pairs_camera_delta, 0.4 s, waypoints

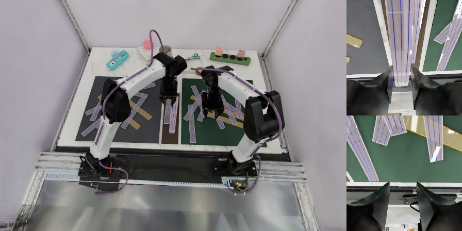R 179 2 885, 2 50 87, 100 -1 -1, 42. L -22 -58 903, 3 47 88, 100 5 -6, 27. Camera 866, -1 -49 -87

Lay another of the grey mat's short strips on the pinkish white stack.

R: grip=+1 | L: position x=+25 y=+24 z=+34 rotation rx=-2.0 ry=-2.3 rz=+0.4 grip=-10
